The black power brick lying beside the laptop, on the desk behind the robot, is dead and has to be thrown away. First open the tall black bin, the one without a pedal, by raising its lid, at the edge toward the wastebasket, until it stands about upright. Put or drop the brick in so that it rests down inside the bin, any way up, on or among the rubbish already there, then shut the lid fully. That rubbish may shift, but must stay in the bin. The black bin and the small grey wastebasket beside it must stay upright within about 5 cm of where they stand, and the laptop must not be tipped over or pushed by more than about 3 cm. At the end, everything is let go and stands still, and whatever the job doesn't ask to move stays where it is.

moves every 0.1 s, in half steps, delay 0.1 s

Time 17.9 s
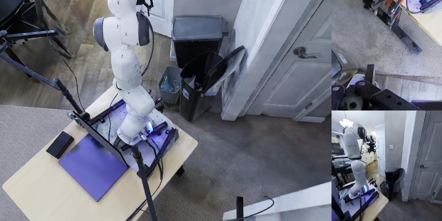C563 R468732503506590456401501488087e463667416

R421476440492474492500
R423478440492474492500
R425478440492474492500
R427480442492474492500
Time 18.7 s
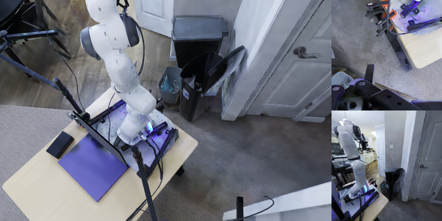C563 R441726491521587455409501459087e452666409

R429478442494474492500
R429476442496474494500
R429474442496474494500
R431474441496474494500
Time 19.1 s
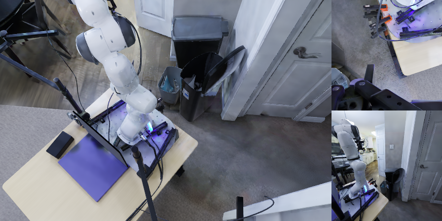C563 R428724484529585456416501446087e449667406

R431474439496472494500
R433476439496472496500
R435476437498472496500
R437478435498472496500
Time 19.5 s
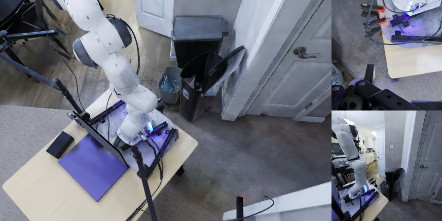C563 R415721476536584460426500433087e446667402

R437478433500472496500
R439478433500472494500
R441480431500470494500
R441482429500470496500
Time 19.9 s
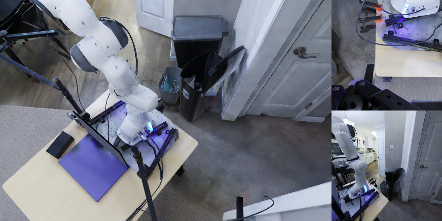C563 R404719466542584465438498422087e443667398

R443482429500472496500
R446484427500472496500
R448484425502472496500
R450486425502470498500
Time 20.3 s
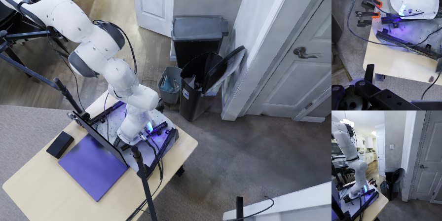C563 R393718456546584471452497412087e442668394

R452486424502470498500
R454486422502470498500
R454488422504472498500
R456490422504472498500
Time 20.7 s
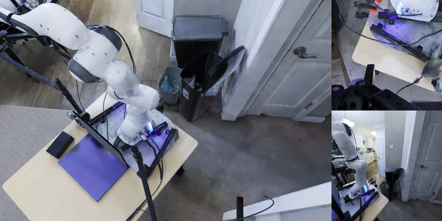C563 R384717444549585479468495405087e441668389

R458492420504472498500
R460492422504472498500
R460494422504470500500
R460494422506470500500
